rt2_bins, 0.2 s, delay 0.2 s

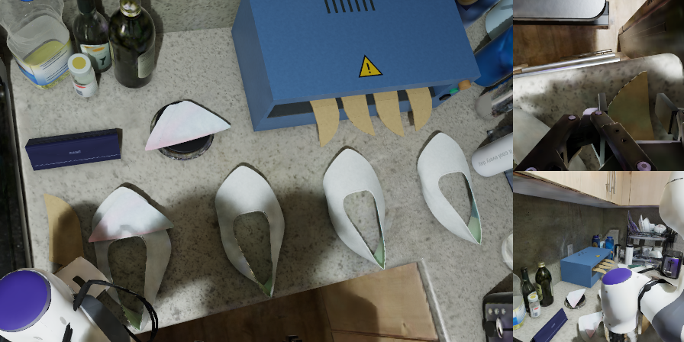R 279 323 20, -12 -5 -99, -2 100 -5, 51. Camera 301 203 953, 27 -23 -94, -6 -97 22

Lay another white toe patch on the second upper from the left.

0 128 128 147 128 128 128 108
